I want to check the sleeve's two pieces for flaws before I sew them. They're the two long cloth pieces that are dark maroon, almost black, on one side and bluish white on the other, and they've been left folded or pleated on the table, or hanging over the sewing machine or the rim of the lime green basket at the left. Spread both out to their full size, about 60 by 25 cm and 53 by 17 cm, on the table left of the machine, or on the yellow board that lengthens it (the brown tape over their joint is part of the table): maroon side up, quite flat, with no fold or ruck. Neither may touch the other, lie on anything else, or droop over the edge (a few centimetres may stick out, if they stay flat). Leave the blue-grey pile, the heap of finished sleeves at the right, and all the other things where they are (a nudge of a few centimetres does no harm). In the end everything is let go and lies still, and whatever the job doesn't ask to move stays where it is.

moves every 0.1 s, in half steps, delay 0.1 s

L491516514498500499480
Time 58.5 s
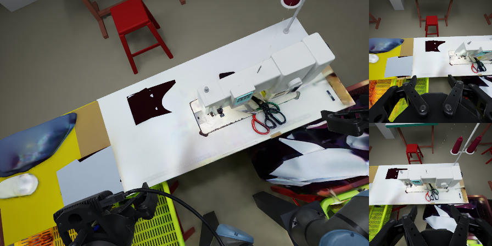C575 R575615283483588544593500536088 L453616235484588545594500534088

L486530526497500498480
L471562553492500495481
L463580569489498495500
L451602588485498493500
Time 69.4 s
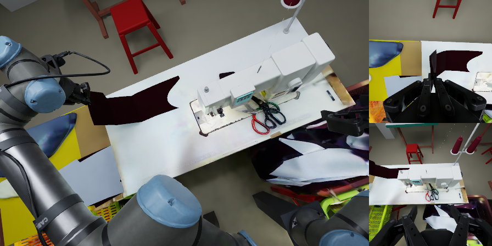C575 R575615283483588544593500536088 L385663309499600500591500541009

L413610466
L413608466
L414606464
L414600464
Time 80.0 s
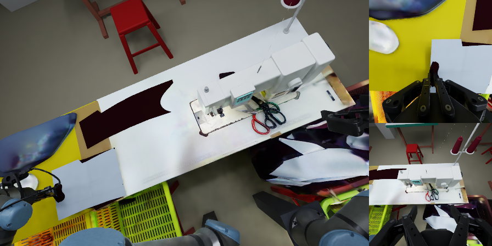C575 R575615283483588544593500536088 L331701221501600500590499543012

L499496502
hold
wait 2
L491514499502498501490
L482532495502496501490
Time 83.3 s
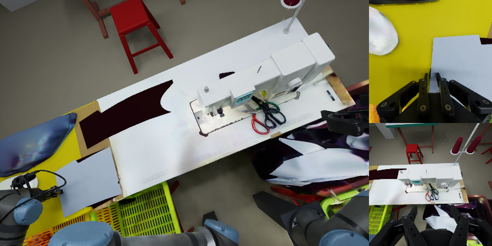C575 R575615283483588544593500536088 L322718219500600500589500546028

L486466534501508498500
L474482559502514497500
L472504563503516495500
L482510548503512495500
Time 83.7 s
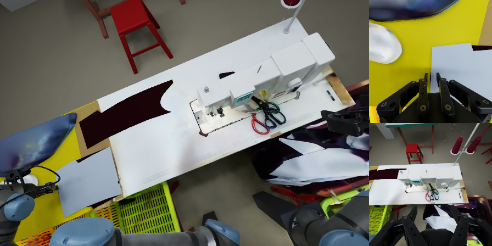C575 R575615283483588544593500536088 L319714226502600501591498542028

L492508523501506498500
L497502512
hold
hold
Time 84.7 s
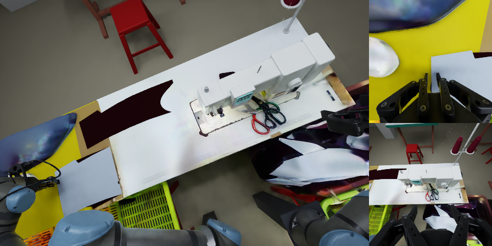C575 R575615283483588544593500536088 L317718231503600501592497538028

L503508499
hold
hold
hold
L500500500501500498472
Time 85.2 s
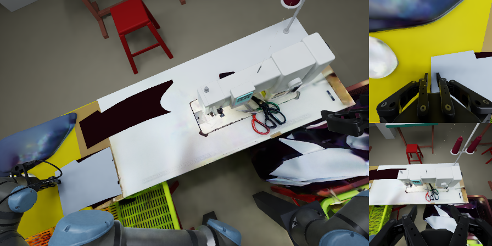C575 R575615283483588544593500536088 L317719231503600501592497538028

L500500500501500498472
L500500500500500500472
L498500499500500500486
L500500500500500500491
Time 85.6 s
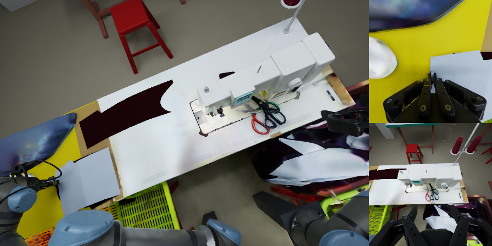C575 R575615283483588544593500536088 L317719231503600502592496538009

L502498501500500500491
L500498500500500500491
hold
hold
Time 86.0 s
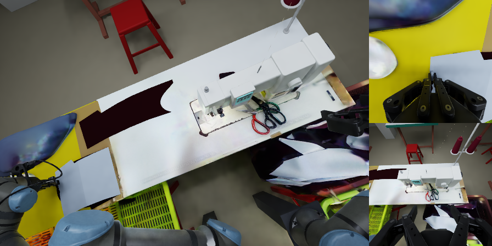C575 R575615283483588544593500536088 L317720231503600501592496538009

hold
hold
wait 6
L500500500500500500514
L500500500500500500512
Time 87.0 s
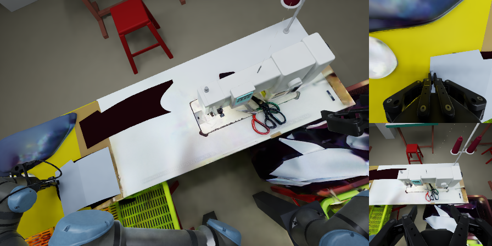C575 R575615283483588544593500536088 L317719231503600501592496538009

L500500500500500500512
hold
hold
hold
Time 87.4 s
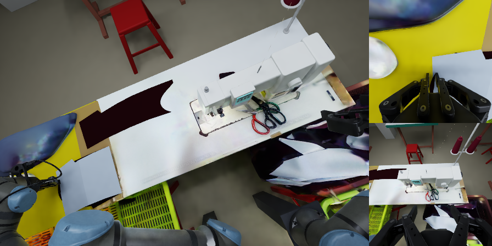C575 R575615283483588544593500536088 L317719231503600501592496538021

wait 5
L498486503
L494472506
L484470514
L479480522
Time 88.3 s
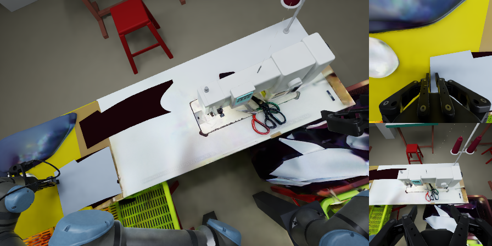C575 R575615283483588544593500536088 L317717231504600501592496538021

L485494516
L496504507
hold
hold
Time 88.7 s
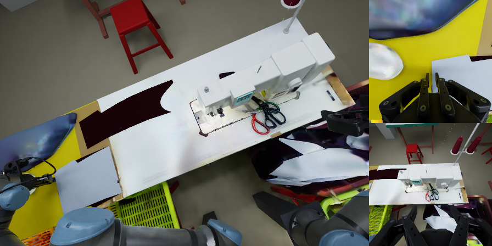C575 R575615283483588544593500536088 L314715233503600501592496538021

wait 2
L502514501
L505524503
L505526503
L503520502
L502512501
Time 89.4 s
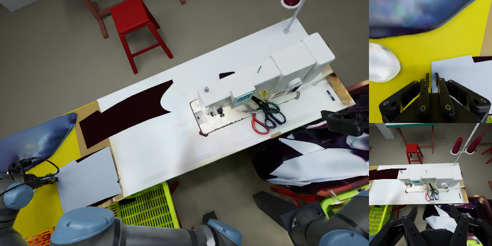C575 R575615283483588544593500536088 L315718234503600501592496538021

L500506500
hold
hold
hold
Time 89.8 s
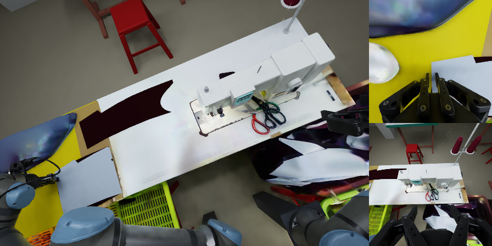C575 R575615283483588544593500536088 L315719234503600501592496538021

L500500500500500500479
L500500500500500500479
L500500500500500500480
L500500500500500500491
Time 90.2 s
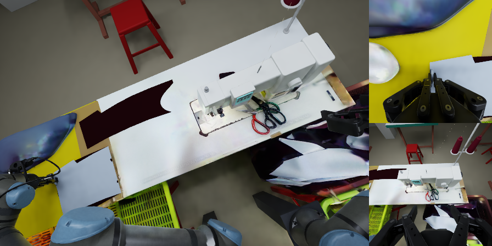C575 R575615283483588544593500536088 L315719234503600501592496538009

L500500500500500500491
L500500500500500500491
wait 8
L503484502
L507468504499500502491
L513436506500500504491
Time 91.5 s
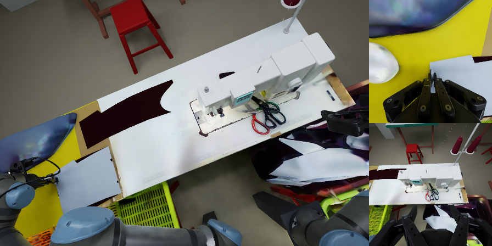C575 R575615283483588544593500536088 L315719234504600501592496538009

L516414508498500506491
L535396513
L546390520498500503491
L568388527
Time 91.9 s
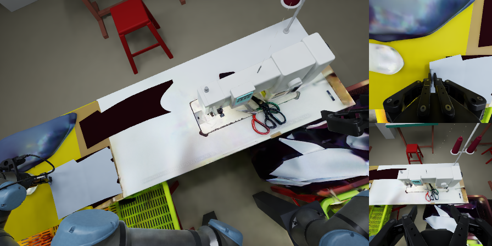C575 R575615283483588544593500536088 L320704235501600500592499538009

L578394530
L587400534
L589404535
L583398534
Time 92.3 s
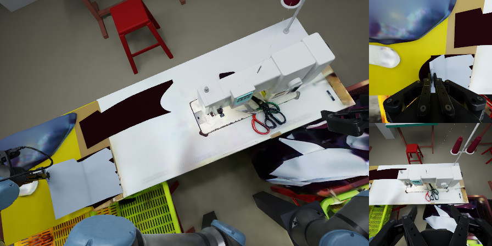C575 R575615283483588544593500536088 L334685241501600500592499538009

L576390529
L568386527
L568384527
L577394532
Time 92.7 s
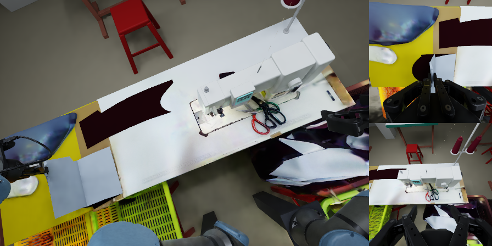C575 R575615283483588544593500536088 L348666247501600500592499538009

L589402535
L600424540
L606440542
L608462543500502500491
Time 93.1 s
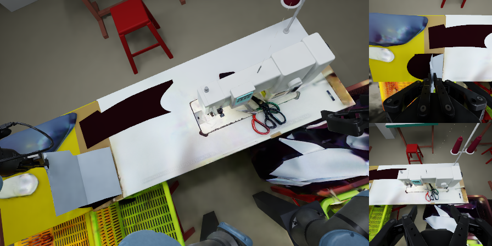C575 R575615283483588544593500536088 L364650253500600500592500538009

L605470540
L581482530500504500491
L557486522
L527494510
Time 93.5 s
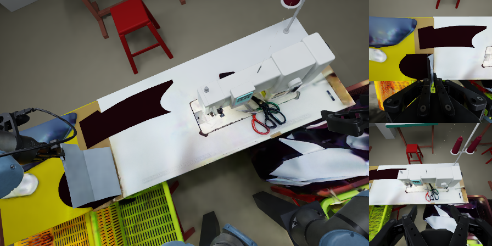C575 R575615283483588544593500536088 L380645260501600500593500537009

L514496504
L503498499
L503498499
hold
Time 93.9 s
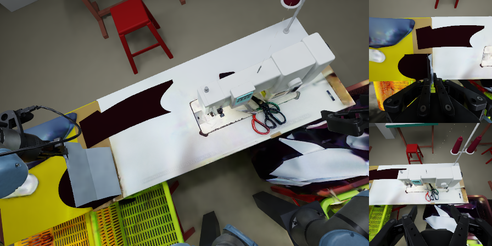C575 R575615283483588544593500536088 L383645261500600500593500537009

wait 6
L514494504
L529488511
L554482520
L568482527
L592506535
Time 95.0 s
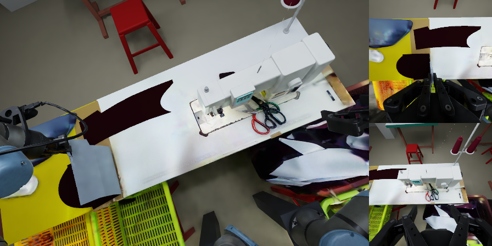C575 R575615283483588544593500536088 L389643263500600500593500537009

L605530540500502500491
L610558544
L604568542
L591588536
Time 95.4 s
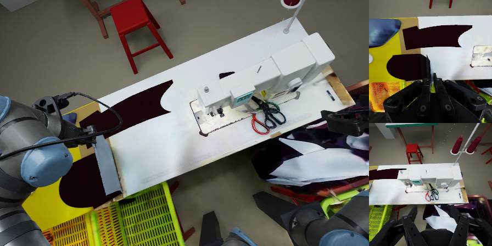C575 R575615283483588544593500536088 L408649271500600500593500536009

L581598533
L574608528
L574610528
L576608529
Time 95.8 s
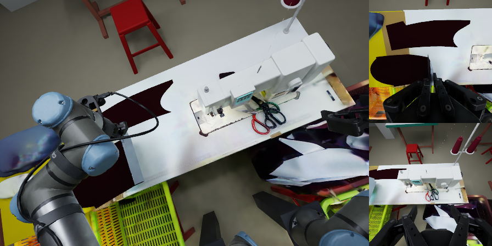C575 R575615283483588544593500536088 L423667277500600500593500536009

L579604532
L585592535
L589586535
L587582534
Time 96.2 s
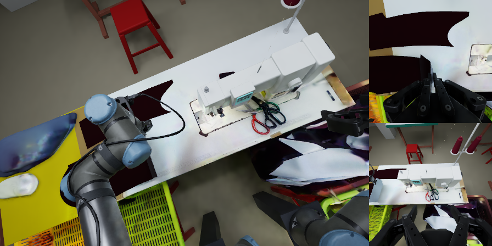C575 R575615283483588544593500536088 L438684283500600500593500536009

L584584532
L572584529
L562584525
L546578517
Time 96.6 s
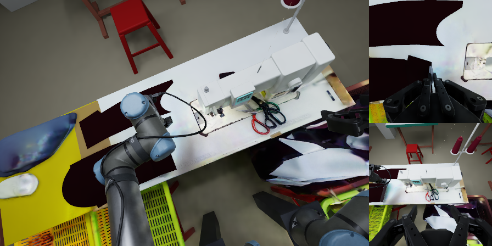C575 R575615283483588544593500536088 L453699289500600500593500536009

L537574512
L523564508
L517558506
L510550504
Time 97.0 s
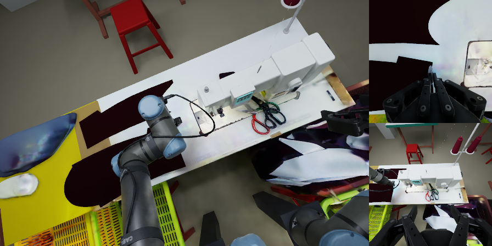C575 R575615283483588544593500536088 L459712291500600500593500536009

L511546502
L504528500
L503512499
hold
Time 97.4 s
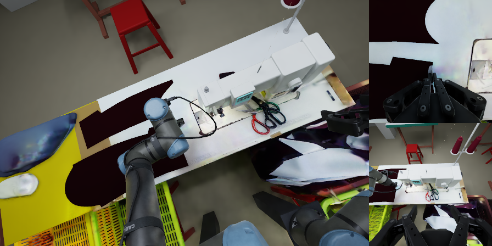C575 R575615283483588544593500536088 L460718291500600500593500536009

hold
L500502500500502500540
L500502500500502500540
L500502500500502500540
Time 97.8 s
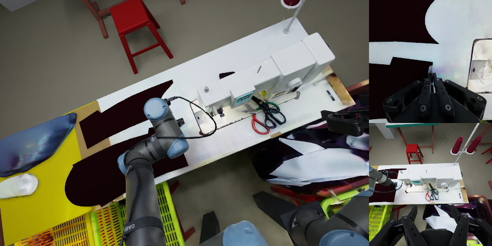C575 R575615283483588544593500536088 L460718291500600500594500535014

L500502500500500500540
L500502500500500500538
L500502500500500500525
L500502500500500500513
